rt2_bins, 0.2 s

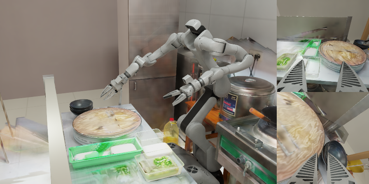R 690 -135 170, 78 5 -62, 52 -59 62, 28. L 335 262 242, 92 0 -39, 0 -100 -1, 119. Camera 1097 1663 880, -34 -88 -34, -93 36 0

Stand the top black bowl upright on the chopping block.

0 136 119 124 113 147 145 192 128 128 128 128 128 128 3
